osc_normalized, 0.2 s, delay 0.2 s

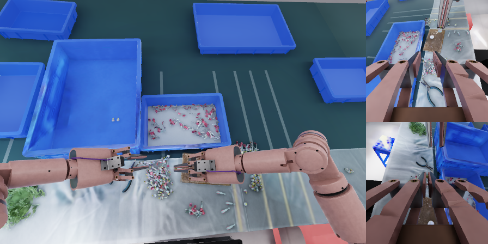R 505 72 192, 13 70 -71, 98 0 18, 4. L 527 181 197, 21 -68 -70, -98 -15 -15, 25. Camera 388 105 755, 43 -8 -90, -6 -100 6

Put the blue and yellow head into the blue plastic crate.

[-0.003, -0.001, -0.001, 0.000, 0.000, 0.000, 1.00, -0.021, -0.119, -0.034, 0.006, -0.012, -0.009, 0.36]
